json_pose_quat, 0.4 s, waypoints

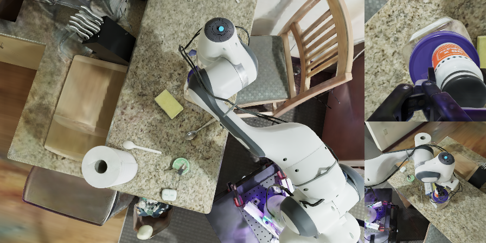R 631 40 242, 0 0 -100, -7 100 0, 53. Camera 407 273 1166, 14 -8 -99, -53 -85 0
{"arm": {"position": [0.631, 0.040, 0.242], "rotation": [0.001, -0.034, 0.999, 0.000], "gripper": 0.053}}

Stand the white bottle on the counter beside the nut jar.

{"arm": {"position": [0.630, 0.038, 0.238], "rotation": [-0.001, -0.031, 1.000, -0.001], "gripper": 0.011}}
